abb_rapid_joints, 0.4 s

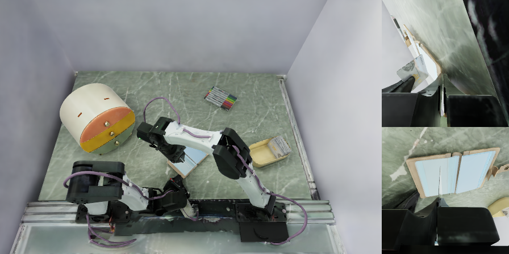R joints 62 128 107 -75 14 17, 203 12 63, 17 -19 -97, 69 -68 26, 1. L joints -88 97 22 29 -38 61, 138 17 10, 63 -52 -57, -41 40 -82, 1. Camera -180 10 948, 52 -4 -85, -1 -100 4
T_ROB_R: MoveAbsJ [61.7,127.6,107.2,-74.9,13.9,16.8], vmax, fine, tool0;
T_ROB_R: g_MoveTo 0.6;
T_ROB_L: MoveAbsJ [-88.3,97.4,22.1,29.1,-37.9,60.8], vmax, fine, tool0;
T_ROB_L: g_MoveTo 1.0;

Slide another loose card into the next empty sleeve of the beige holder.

T_ROB_R: MoveAbsJ [62.1,127.6,109.9,-77.5,14.3,17.4], vmax, fine, tool0;
T_ROB_R: g_MoveTo 0.0;
T_ROB_L: MoveAbsJ [-87.5,98.6,22.4,30.6,-36.7,61.2], vmax, fine, tool0;
T_ROB_L: g_MoveTo 0.0;
